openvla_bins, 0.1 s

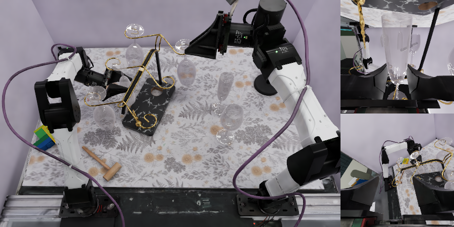R 58 -182 680, -98 -14 15, 20 -42 89, 91. L -162 -106 968, 88 30 37, 7 -85 53, 46. Camera 940, -2 -52 -85

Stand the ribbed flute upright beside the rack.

128 128 128 128 128 128 255 131 125 130 127 128 128 110
